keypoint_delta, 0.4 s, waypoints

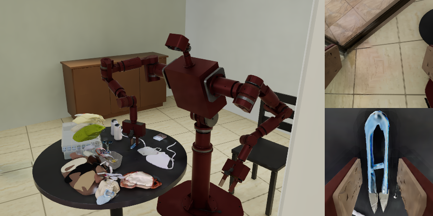R -175 829 1631, 0 100 0, -89 0 45, 29. L 331 904 1280, -52 73 -44, -42 23 88, 74. Base. Camera 850, 0 34 94, 100 0 0

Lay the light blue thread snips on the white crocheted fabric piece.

R500506501478501510524501488 L500500500 B500500500
